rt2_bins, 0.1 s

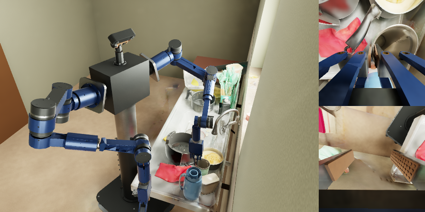R 489 -364 417, 0 0 -100, -53 85 0, 73. L 436 143 247, 8 3 -100, 93 35 8, 5. Base. Camera 947 -798 1397, -54 62 -56, 75 66 0

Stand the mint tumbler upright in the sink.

0 128 128 128 128 128 128 1 128 128 128 128 128 128 255 128 128 128
